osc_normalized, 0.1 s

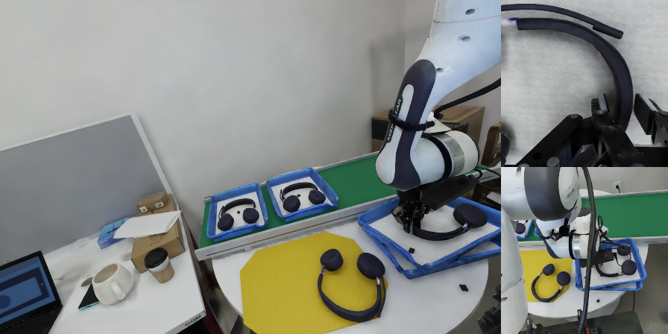R 446 -180 69, -4 -3 -100, -5 100 -3, 33. Camera 58 315 599, 90 -17 -40, -28 -93 -24

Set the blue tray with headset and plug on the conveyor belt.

[0.006, -0.033, 0.097, 0.019, -0.005, -0.001, 0.28]
